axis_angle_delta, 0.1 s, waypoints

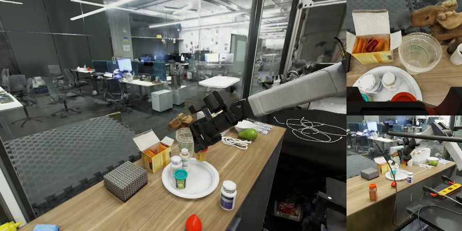R 598 -66 115, 73 -9 -68, -12 -99 0, 47. Camera 300 416 472, 63 -69 -36, -75 -66 -2

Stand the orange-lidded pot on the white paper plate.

position: 0.6 -0.3 -2.7; rotation: 0.15 -0.92 0.35 0.2; gripper: 0.4
